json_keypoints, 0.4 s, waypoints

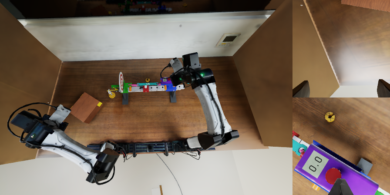R 389 -138 303, 49 27 -83, 51 -86 2, 0. L 140 496 292, 26 47 -84, -35 -77 -54, 62. Camera 40 22 909, 35 0 -94, -3 -100 -1
{"right": {"points": [329.9, -170.8, 402.7, 383.6, -129.7, 303.0, 393.8, -146.9, 303.4]}, "left": {"points": [109.1, 439.5, 393.0, 126.0, 464.5, 269.9, 154.8, 527.5, 314.0]}}

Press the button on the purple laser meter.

{"right": {"points": [330.4, -168.3, 403.5, 383.8, -124.0, 305.1, 394.1, -141.2, 305.0]}, "left": {"points": [109.2, 439.6, 393.1, 125.9, 464.2, 269.6, 154.9, 527.9, 314.1]}}
